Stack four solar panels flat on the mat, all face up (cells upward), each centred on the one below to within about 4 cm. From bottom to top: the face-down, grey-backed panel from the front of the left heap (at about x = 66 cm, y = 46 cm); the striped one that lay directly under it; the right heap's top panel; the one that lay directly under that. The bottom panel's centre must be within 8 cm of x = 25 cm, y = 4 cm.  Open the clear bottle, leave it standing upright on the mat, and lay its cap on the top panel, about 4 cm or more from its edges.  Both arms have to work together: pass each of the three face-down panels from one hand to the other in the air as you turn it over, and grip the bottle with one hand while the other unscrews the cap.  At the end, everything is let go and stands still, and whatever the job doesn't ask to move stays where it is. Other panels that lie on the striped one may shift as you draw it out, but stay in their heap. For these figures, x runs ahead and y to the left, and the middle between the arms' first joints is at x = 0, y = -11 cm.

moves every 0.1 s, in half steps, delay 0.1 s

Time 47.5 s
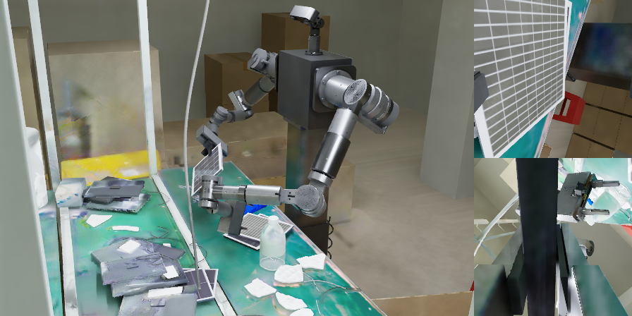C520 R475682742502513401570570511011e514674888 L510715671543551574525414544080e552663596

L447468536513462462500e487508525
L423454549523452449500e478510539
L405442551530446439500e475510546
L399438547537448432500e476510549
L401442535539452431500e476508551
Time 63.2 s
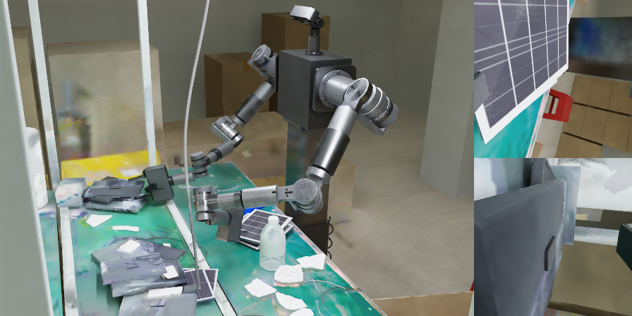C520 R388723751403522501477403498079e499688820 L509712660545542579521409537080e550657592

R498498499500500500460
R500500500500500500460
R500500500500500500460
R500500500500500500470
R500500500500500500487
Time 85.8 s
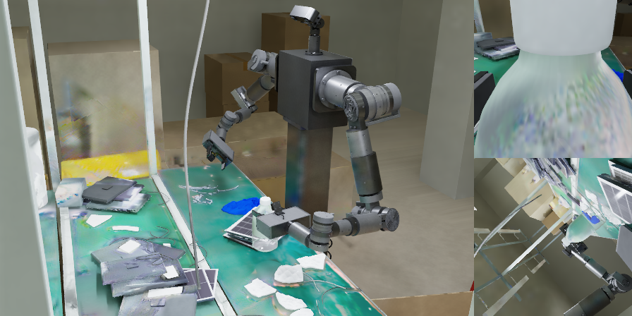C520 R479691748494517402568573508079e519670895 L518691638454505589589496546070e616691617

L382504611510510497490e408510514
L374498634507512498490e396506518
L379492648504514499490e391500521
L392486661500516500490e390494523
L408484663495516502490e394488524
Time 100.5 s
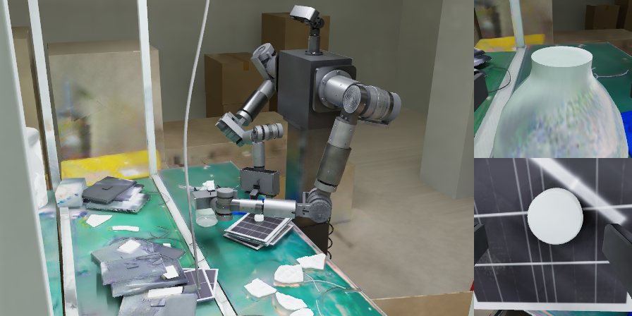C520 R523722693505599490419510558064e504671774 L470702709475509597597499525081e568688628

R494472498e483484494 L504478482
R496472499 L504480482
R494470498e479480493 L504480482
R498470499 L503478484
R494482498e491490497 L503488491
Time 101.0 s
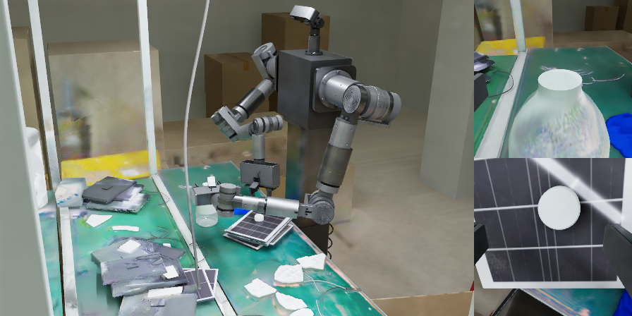C520 R524715693505599490419510558064e498666772 L471697705475509597597499525081e569688625

R496496499 L501498496
Re506506502
Re508508501
hold
hold
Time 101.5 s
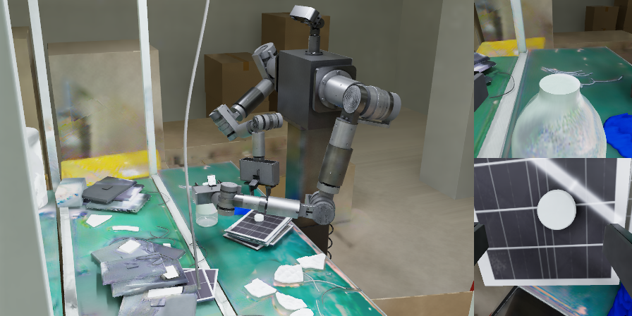C520 R523712693504599489419509558064e497663771 L471695704475509597597499525081e569688624

hold
hold
hold
hold
hold
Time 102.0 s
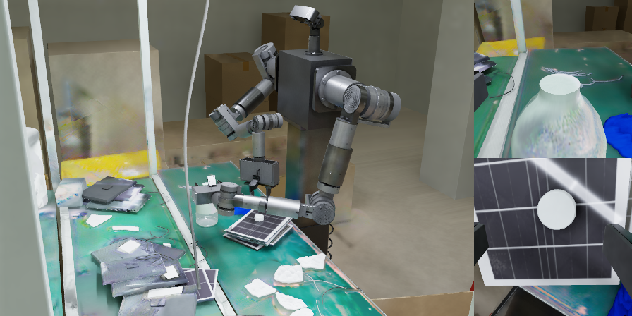C520 R523712693504599489419509558064e497664771 L471695704475509597597499525081e569688624

hold
hold
hold
hold
hold
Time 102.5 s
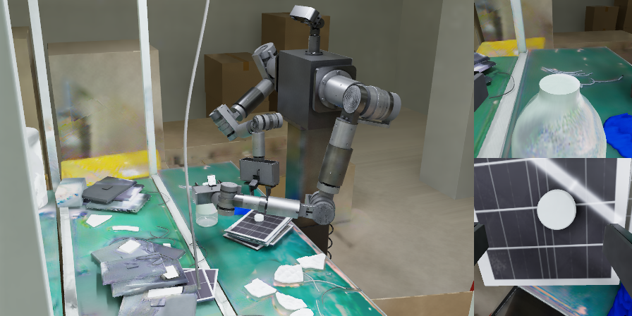C520 R523712693504599489419509558064e497664771 L471695704475509597597499525081e569688624

hold
hold
hold
hold
hold
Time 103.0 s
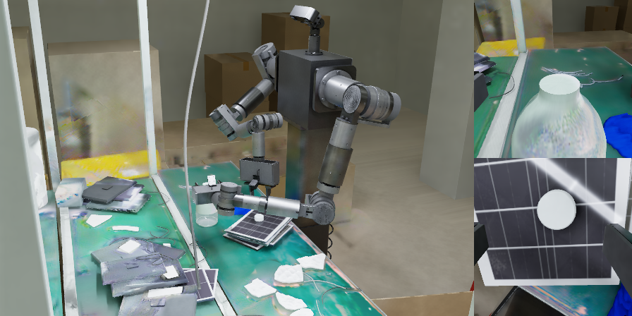C520 R523712693504599489419509558064e497664771 L471695704475509597597499525081e569688624

done
